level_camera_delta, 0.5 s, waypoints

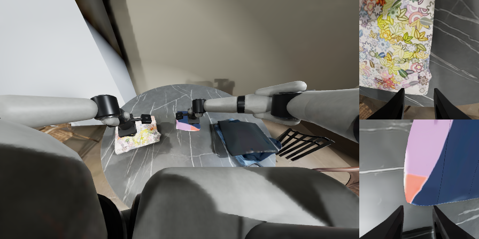R 82 507 468, -1 95 31, -4 -31 95, 30. L -242 414 308, -9 97 22, 34 24 -91, 29. Base. Camera 620, 0 72 69, 100 0 0

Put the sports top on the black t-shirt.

R495577508504504499506 L500500500500500500501
